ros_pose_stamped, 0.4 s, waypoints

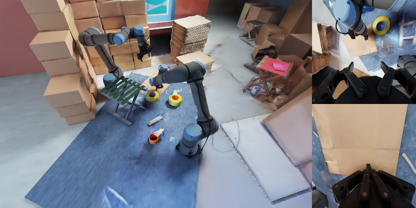R 368 163 20, -4 26 -97, 17 -95 -26, 0. L 313 261 366, 27 10 -96, -96 13 -25, 88. Camera -573 -646 1034, 53 46 -71, 66 -75 0
right_pose: {position: {x: 0.3677, y: 0.1634, z: 0.0197}, orientation: {x: -0.988, y: -0.086, z: 0.011, w: 0.130}}
right_gripper: {position: 0.0000}
left_pose: {position: {x: 0.3127, y: 0.2611, z: 0.3656}, orientation: {x: -0.657, y: 0.740, z: -0.052, w: 0.134}}
left_gripper: {position: 0.0876}

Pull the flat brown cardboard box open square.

right_pose: {position: {x: 0.3677, y: 0.1634, z: 0.0196}, orientation: {x: -0.988, y: -0.086, z: 0.012, w: 0.129}}
left_pose: {position: {x: 0.3355, y: 0.2570, z: 0.2855}, orientation: {x: -0.796, y: 0.595, z: -0.051, w: 0.100}}
